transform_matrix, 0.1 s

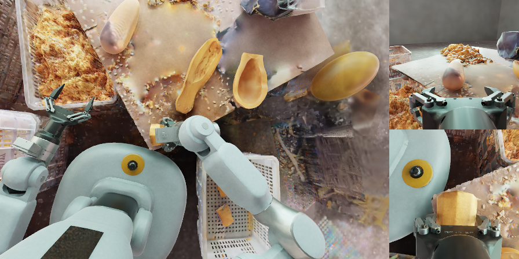R 349 -88 356, -9 33 -94, 94 33 2, 80. L 423 212 446, 96 -13 -26, -13 -99 1, 102. Camera 344 -112 1162, 7 -12 -99, 26 -96 14
right matrix: -0.320 0.943 -0.093 0.349 0.885 0.332 0.326 -0.088 0.338 0.022 -0.941 0.356; gripper: 0.080
left matrix: 0.254 -0.134 0.958 0.423 -0.021 -0.991 -0.133 0.212 0.967 0.013 -0.255 0.446; gripper: 0.102

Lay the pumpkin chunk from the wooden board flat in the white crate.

right matrix: -0.338 0.936 -0.101 0.322 0.878 0.352 0.325 -0.111 0.339 0.021 -0.940 0.365; gripper: 0.038
